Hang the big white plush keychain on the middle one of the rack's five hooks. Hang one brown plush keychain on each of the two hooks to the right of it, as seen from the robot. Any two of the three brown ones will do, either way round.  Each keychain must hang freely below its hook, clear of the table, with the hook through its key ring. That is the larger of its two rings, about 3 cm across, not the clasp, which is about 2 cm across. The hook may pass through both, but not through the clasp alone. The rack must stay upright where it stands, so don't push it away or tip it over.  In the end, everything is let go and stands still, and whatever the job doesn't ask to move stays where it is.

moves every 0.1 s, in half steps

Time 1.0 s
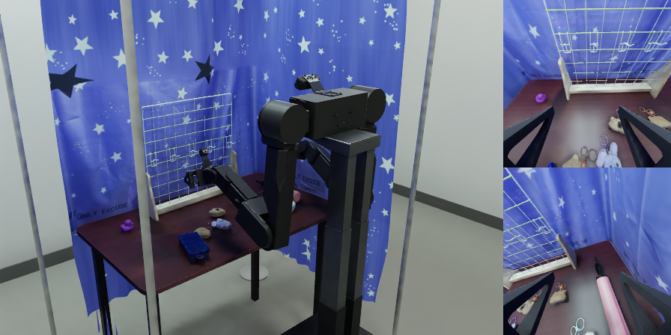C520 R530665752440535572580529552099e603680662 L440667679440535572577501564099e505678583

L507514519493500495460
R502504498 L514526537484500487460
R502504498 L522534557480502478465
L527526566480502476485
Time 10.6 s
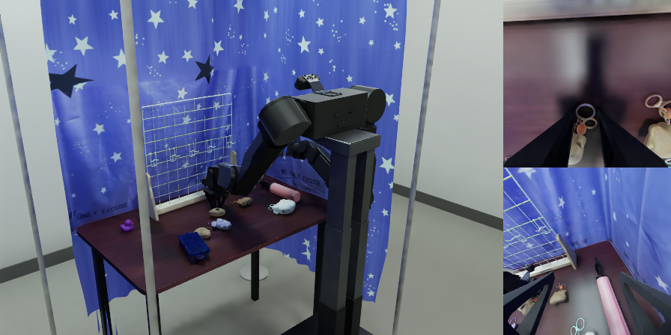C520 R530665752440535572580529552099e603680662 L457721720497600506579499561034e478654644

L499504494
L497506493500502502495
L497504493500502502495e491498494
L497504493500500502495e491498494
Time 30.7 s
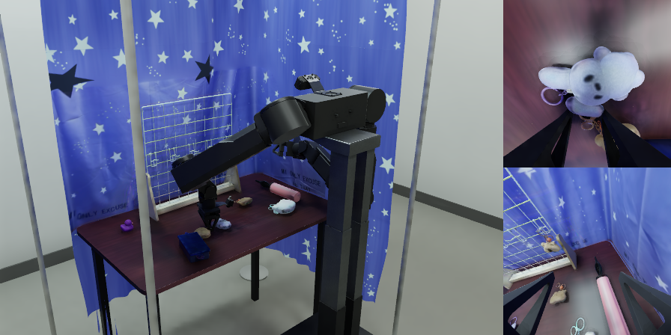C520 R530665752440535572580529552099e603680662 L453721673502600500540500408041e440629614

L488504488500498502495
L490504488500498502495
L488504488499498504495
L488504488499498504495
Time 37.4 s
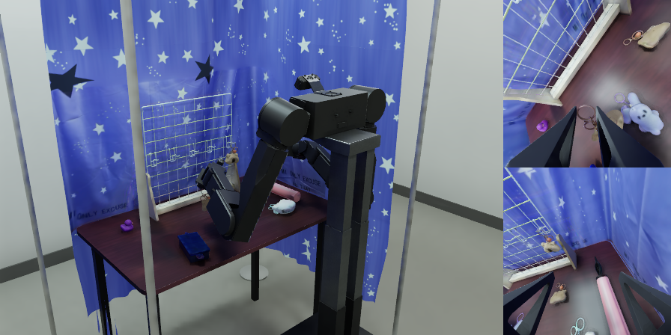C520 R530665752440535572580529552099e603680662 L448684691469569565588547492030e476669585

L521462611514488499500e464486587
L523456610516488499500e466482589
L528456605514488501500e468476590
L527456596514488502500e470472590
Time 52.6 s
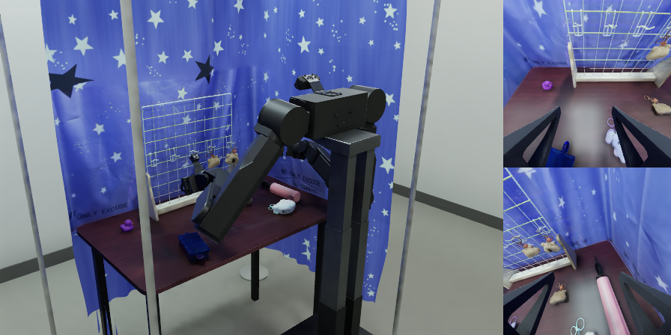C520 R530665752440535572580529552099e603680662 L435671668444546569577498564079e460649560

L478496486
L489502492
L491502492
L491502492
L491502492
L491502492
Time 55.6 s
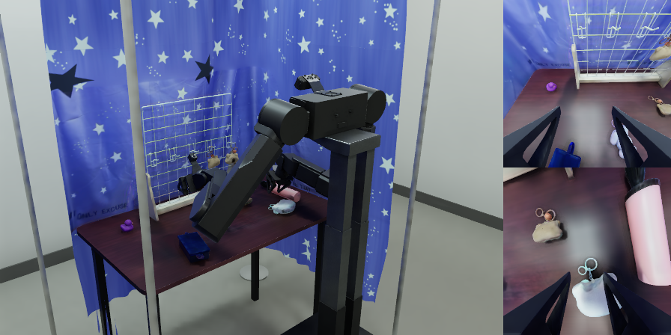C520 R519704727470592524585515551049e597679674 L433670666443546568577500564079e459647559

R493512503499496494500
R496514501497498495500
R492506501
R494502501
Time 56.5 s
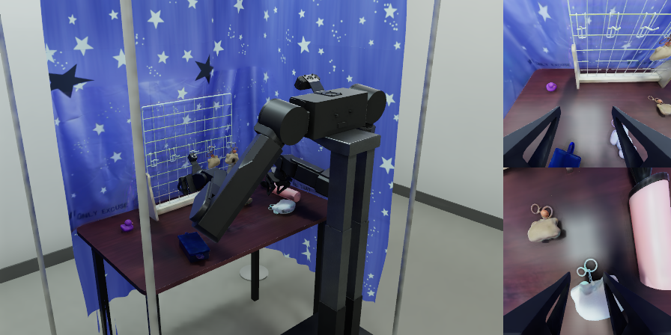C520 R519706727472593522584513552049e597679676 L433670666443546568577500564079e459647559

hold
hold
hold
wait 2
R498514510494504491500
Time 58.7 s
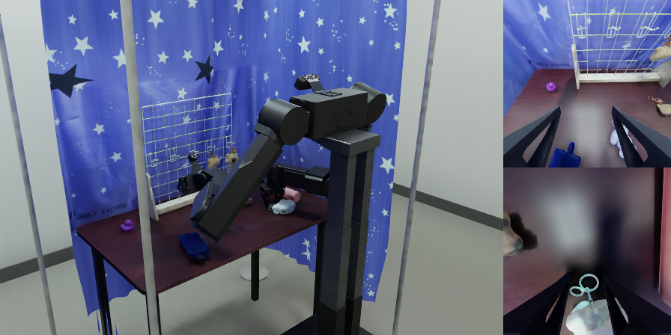C520 R517720729495600508591501542049e587675688 L433670666443546568577500564079e459647559

R506506503
R506506503
R506506503
R506506503
R506506503
R506506503
R506506503
R506506503
R506506503
R506506503
R506506503
R509506497500502498495
R512504492500502498495
R512504488500500498495
R511502484500500498495
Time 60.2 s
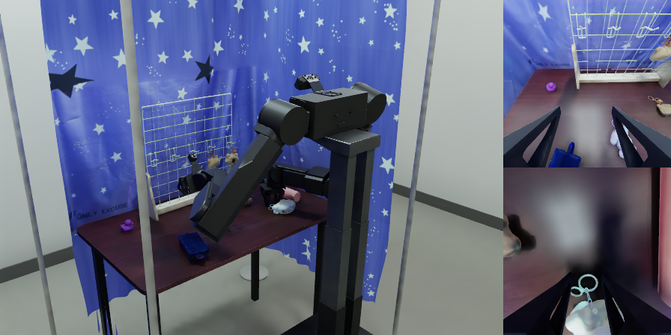C520 R518720729495600509591501542043e587675688 L433670666443546568577500564079e459647559

R510500488500500498495
R511502486e517500505
R512506488500500498495e517500505
R512504492500498500495
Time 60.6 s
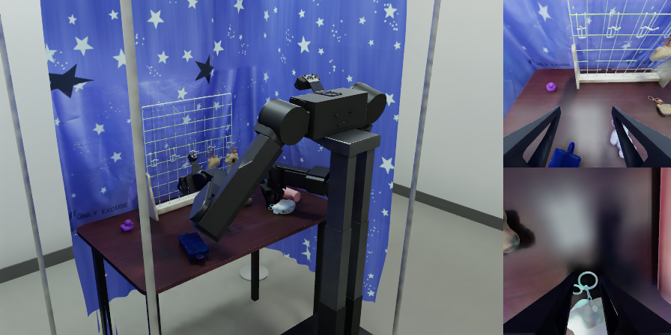C520 R518720729496600509591500542036e588675689 L433670666443546568577500564079e459647559

R507502493500500500495
R506502491500500500495
R506504491500500500495
R508504491500500500495
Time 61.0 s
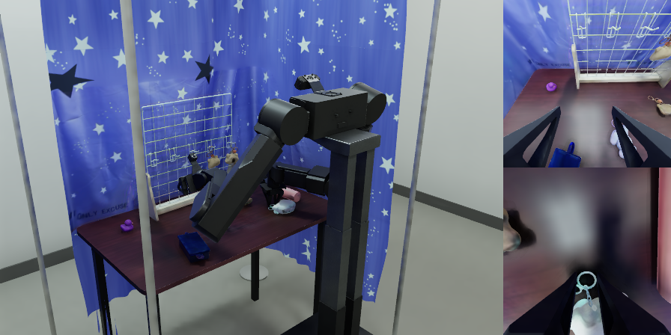C520 R518720728495599509591500542030e588675689 L433670666443546568577500564079e459647559

R505504493498500500495
R505504497498500500495
R504504501500500500495
R504482501505500507508
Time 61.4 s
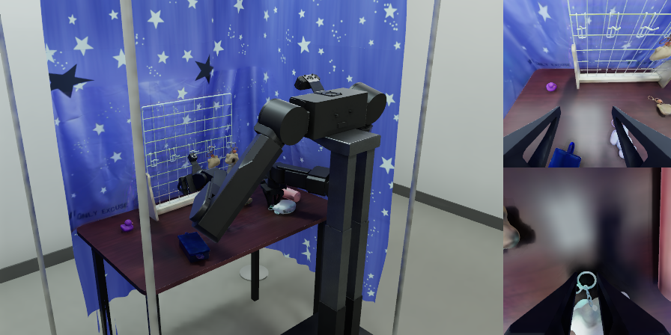C520 R519720728495599509591501542029e590675688 L433670666443546568577500564079e459647559

R502460498512500514500
R502430500520496522500
R498410502526494527500
R500400502530490528500
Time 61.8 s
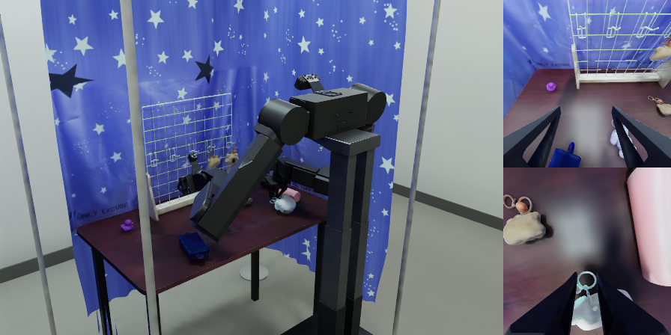C520 R520708727481596521589508544029e596677685 L433670666443546568577500564079e459647559

R501402496530486526500
R495394493531484522500
R487386492531484520500
R457386490531480520500e491492527
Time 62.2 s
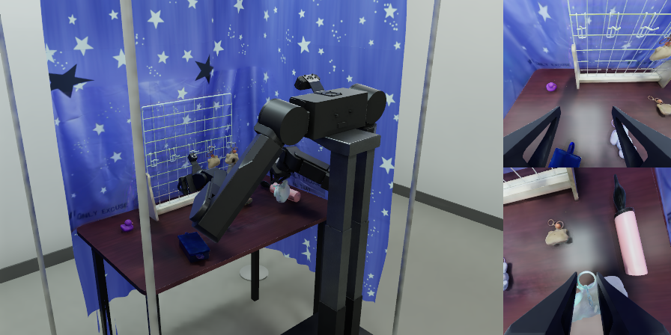C520 R519690725466587537583510554029e602677684 L433670666443546568577500564079e459647559

R437394487529480517500e468492531
R415408489530478515500
R397404498531480520500
R399422494525482517500
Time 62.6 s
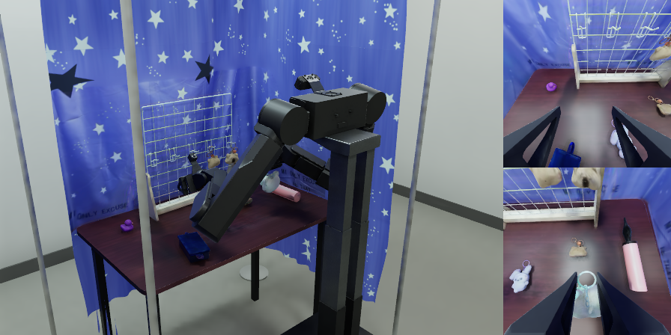C520 R506675722453575546574505567029e595676688 L433670666443546568577500564079e459647559

R414444493520484512500
R423456498519488509500
R421458498519488509500
R417456497518486511500
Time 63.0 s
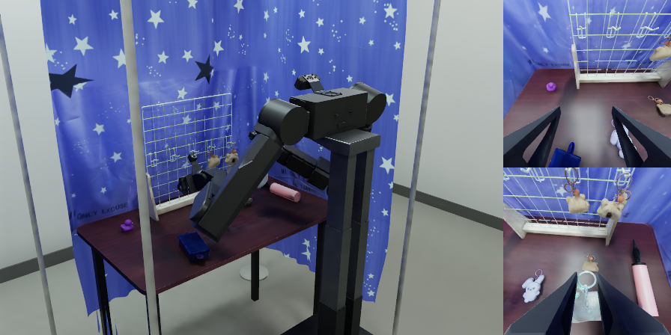C520 R492668721444566550568502573029e586674690 L433670666443546568577500564079e459647559

R417458497518486511500
R419460498519486509500
R418462495519486509500
R417462497518486511500
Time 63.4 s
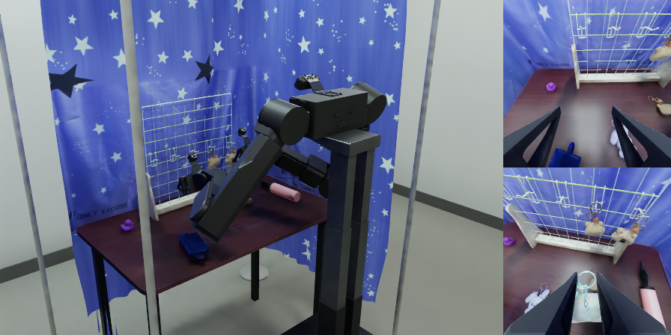C520 R478662720435555553561496579029e577672693 L433670666443546568577500564079e459647559

R417464497518486511500
R415464497518486511500
R418464495517486509500
R417464497517486509500e445462537
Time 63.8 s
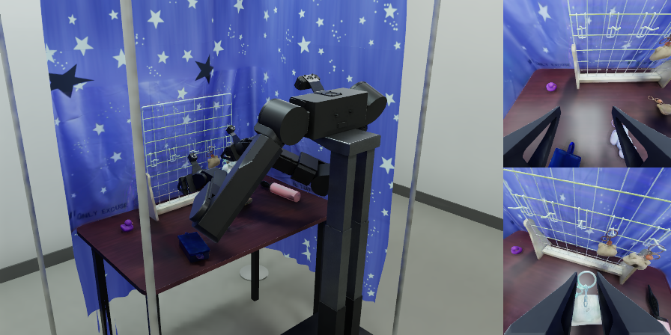C520 R464657719427544552554491584029e569668695 L433670666443546568577500564079e459647559

R418464502516486511500e448460541
R426466505517488507500
R454478506508494503500
R459484505504496503500
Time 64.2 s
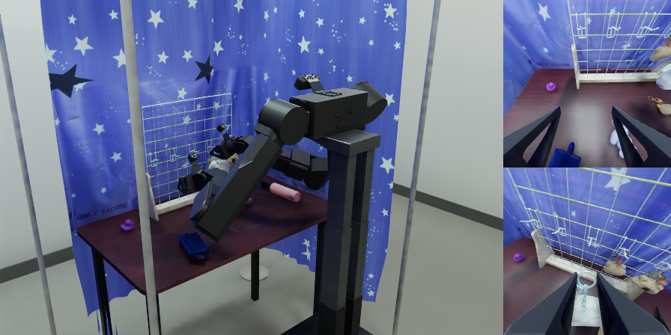C520 R454654720422537551550487586029e562663700 L433670666443546568577500564079e459647559

R457484511504496503500
R457480515e466464530
R463474514504498503500e470464533
R472476511509496504500
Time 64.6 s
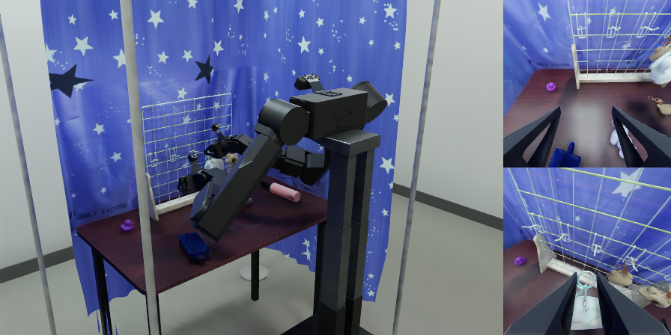C520 R447653721420535550548486587029e558660703 L433670666443546568577500564079e459647559

R479488513
R483494513
R483488517e485474526
R480482519e483470529
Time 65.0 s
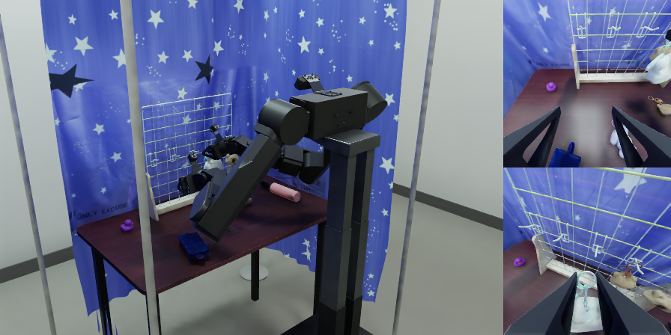C520 R445655722420535549548487587029e557658704 L433670666443546568577500564079e459647559

R482478521506498499500
R489486516
R492486511
R492484509
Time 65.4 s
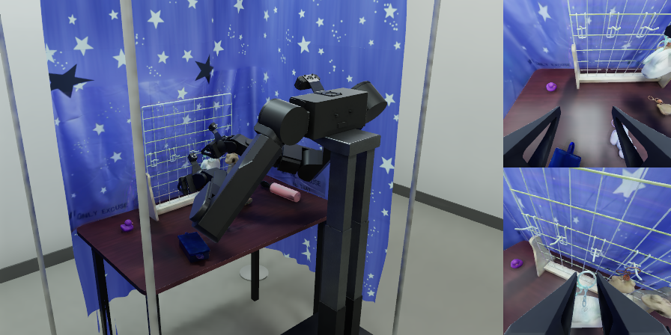C520 R444654724420535549548486587029e556656706 L433670666443546568577500564079e459647559

R493484507
R495486507
R498494502
hold
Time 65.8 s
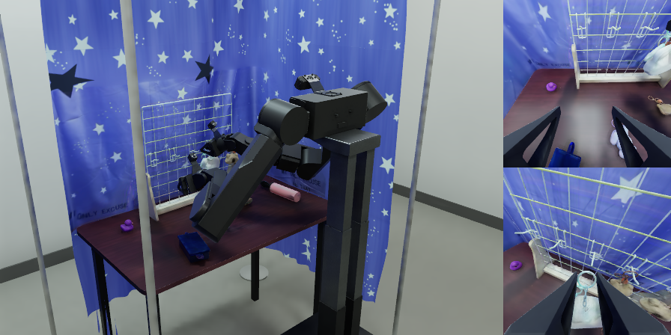C520 R443652724420534550548486587029e555655707 L433670666443546568577500564079e459647559

hold
hold
hold
hold
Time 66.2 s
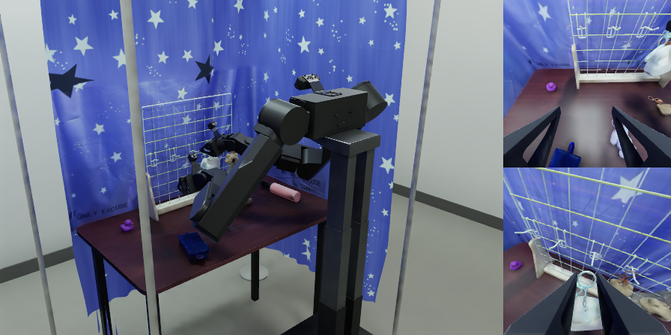C520 R443652724420534550548486587029e555655707 L433670666443546568577500564079e459647559

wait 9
R492502511
R482506521
R478508531
R476510530
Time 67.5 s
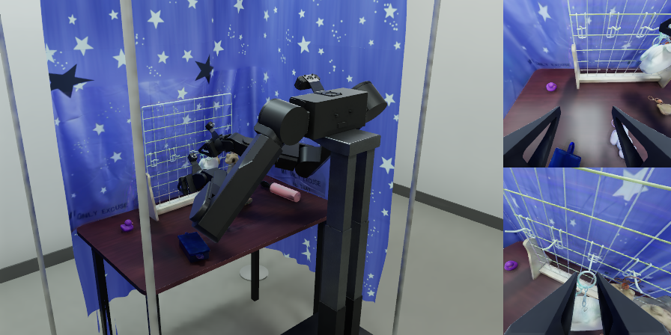C520 R441654728420535549547484587029e554653709 L433670666443546568577500564079e459647559

R477510526
R478508520
R483506513e486482510
R488506510e488482512
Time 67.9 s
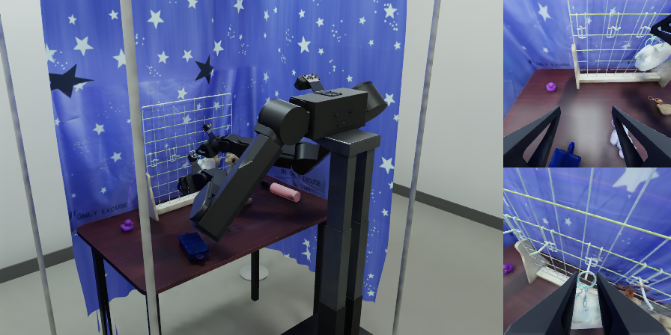C520 R437656732420535549547486587029e551650710 L433670666443546568577500564079e459647559

R486500508
R490508508
R493512507
R491508504
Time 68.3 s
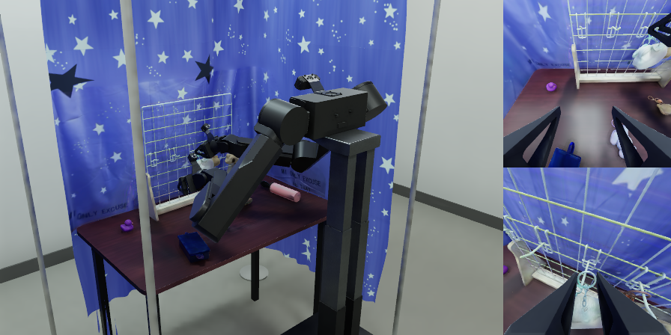C520 R436658734421535550548485586029e550648711 L433670666443546568577500564079e459647559

R489504504
R490500500
R491500496e491488504
R493500493e493490505
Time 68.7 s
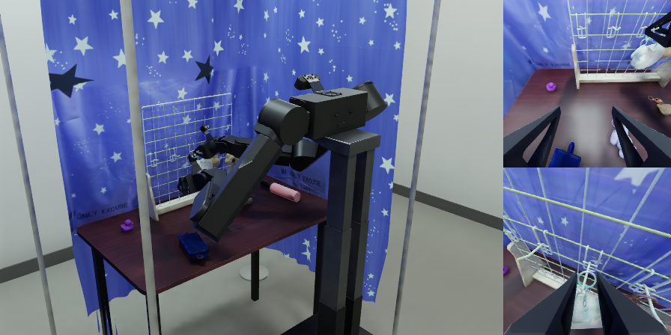C520 R434658734420535549547486587029e549647711 L433670666443546568577500564079e459647559

R497498495
hold
hold
hold
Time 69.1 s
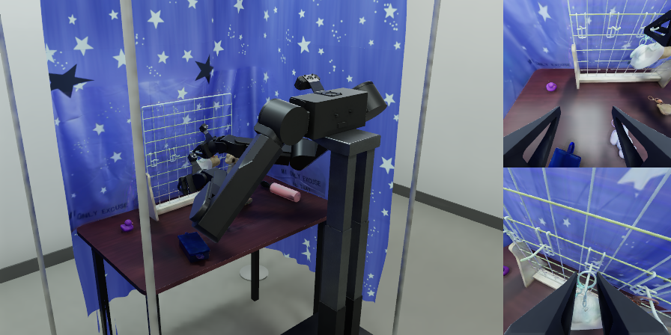C520 R434658734420535549547485587029e548646712 L433670666443546568577500564079e459647559

hold
hold
hold
hold
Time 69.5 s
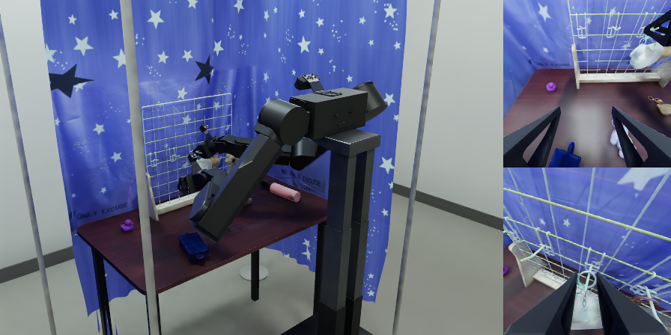C520 R434658734420535549547485587029e548646712 L433670666443546568577500564079e459647559

hold
hold
hold
hold
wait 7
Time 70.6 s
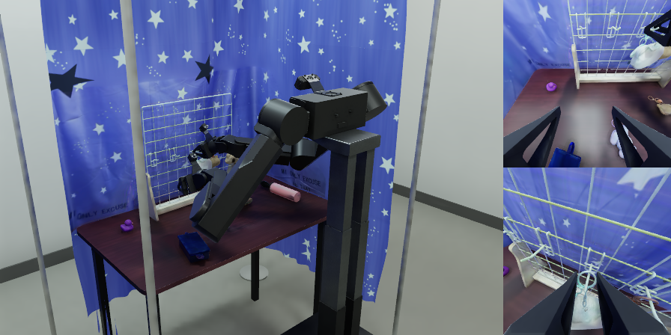C520 R434658734420535549547485587029e548646712 L433670666443546568577500564079e459647559

R498500500500500500521
R500500500500500500521
R500500498500500500513
hold
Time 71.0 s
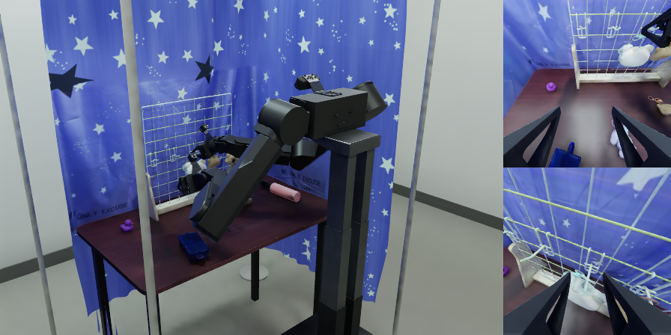C520 R434658734420535549547485587049e548646712 L433670666443546568577500564079e459647559

hold
hold
hold
R517498483
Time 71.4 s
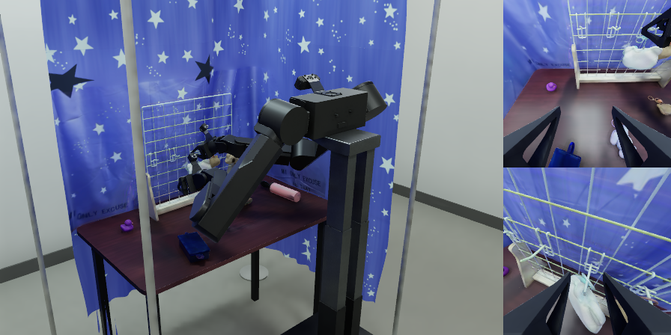C520 R434657734420535549547485587049e549647712 L433670666443546568577500564079e459647559

R536496468
R545494455
R543504455
R535500464
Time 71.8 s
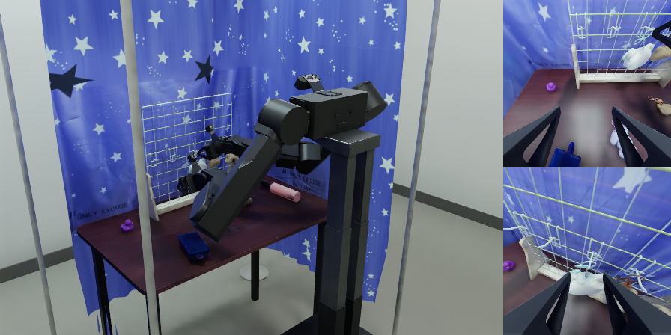C520 R441656728420535550548485587049e554651712 L433670666443546568577500564079e459647559

R528494470
R520498481
R517506483
R517508485
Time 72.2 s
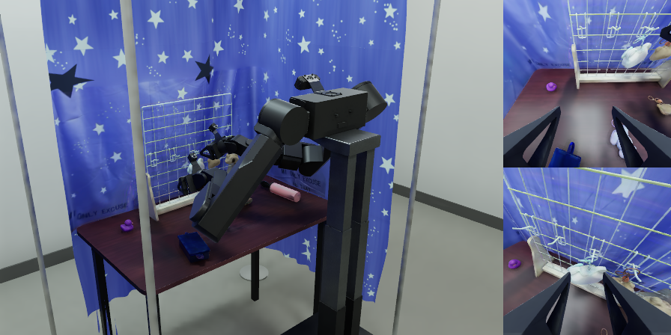C520 R444655724420534549547485587049e557652711 L433670666443546568577500564079e459647559

R517508485e511502506
R515508484e511500506
R513506486
R513500486
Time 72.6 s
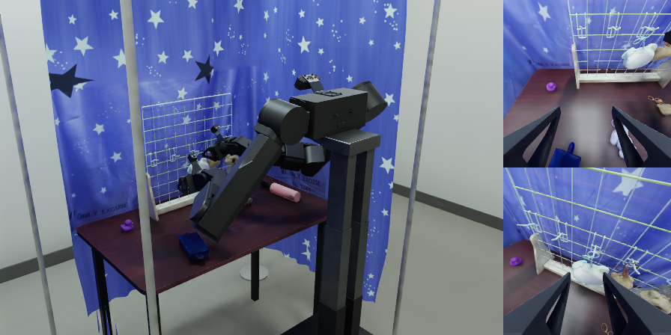C520 R447655722420533550547485587049e558653712 L433670666443546568577500564079e459647559

R512502488
R510508492
R507510497
R507510497
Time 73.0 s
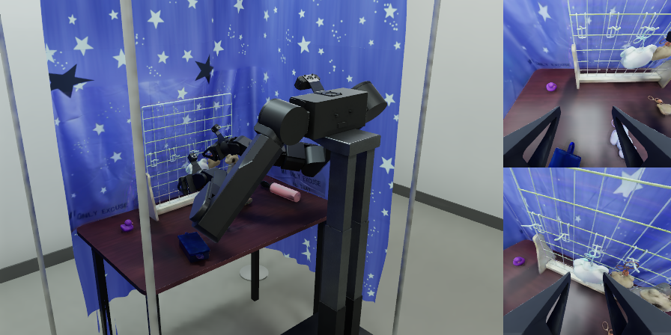C520 R447655721420533549547485587049e558653712 L433670666443546568577500564079e459647559

R507508497
R504508499
hold
hold
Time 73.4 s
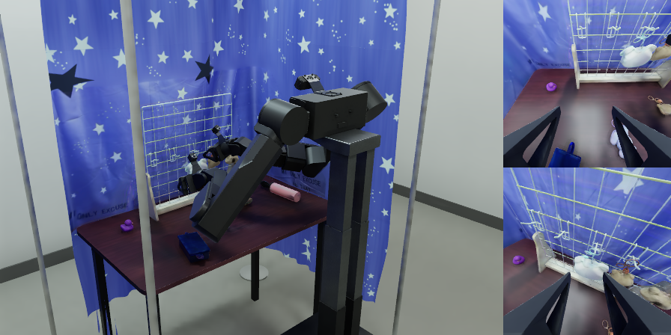C520 R448656721420534549547485587049e559654712 L433670666443546568577500564079e459647559

hold
hold
hold
hold
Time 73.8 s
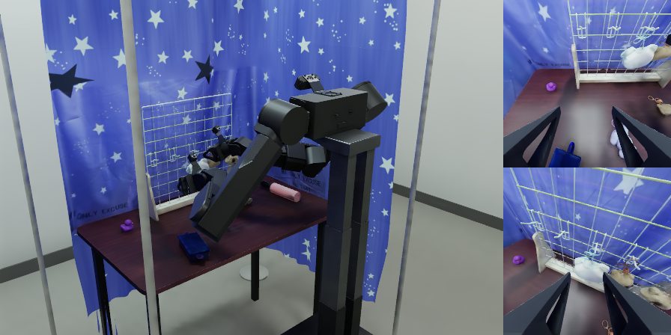C520 R448656721420534549547485587049e559654712 L433670666443546568577500564079e459647559

hold
hold
hold
hold
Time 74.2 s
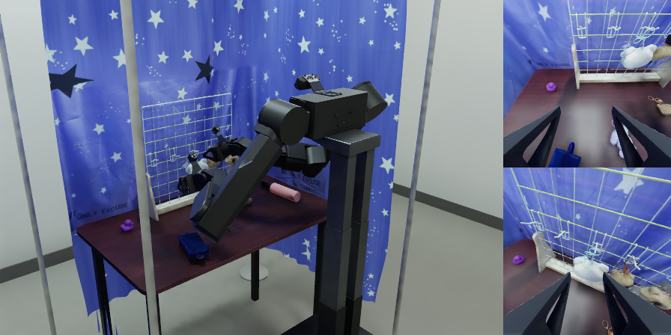C520 R448656721420534549547485587049e559654712 L433670666443546568577500564079e459647559

hold
hold
hold
hold
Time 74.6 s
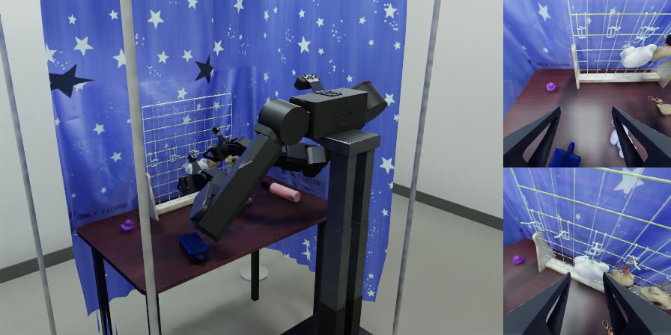C520 R448656721420534549547485587049e559654712 L433670666443546568577500564079e459647559

hold
hold
hold
hold
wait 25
done
